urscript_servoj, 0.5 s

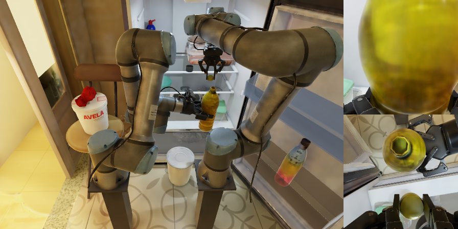R joints -73 -77 -105 -96 91 -153, 386 -247 402, -13 -3 -99, 18 98 -6, 32. L joints -108 -126 -139 51 30 32, 312 -255 233, 12 -95 -29, -99 -11 -2, 81. Camera -567 -10 878, 80 -3 -60, -3 -100 2
servoj([-1.2730, -1.3502, -1.8299, -1.6712, 1.5801, -2.6783]) # right
rq_move(162) # right
servoj([-1.8889, -2.2074, -2.4300, 0.8844, 0.5224, 0.5515]) # left
rq_move(20) # left

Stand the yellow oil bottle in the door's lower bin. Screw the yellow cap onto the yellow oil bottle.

servoj([-1.2614, -1.3633, -1.8052, -1.7293, 1.5880, -2.8427]) # right
rq_move(254) # right
servoj([-1.8917, -2.2026, -2.4112, 0.8093, 0.4630, 0.6143]) # left
rq_move(136) # left
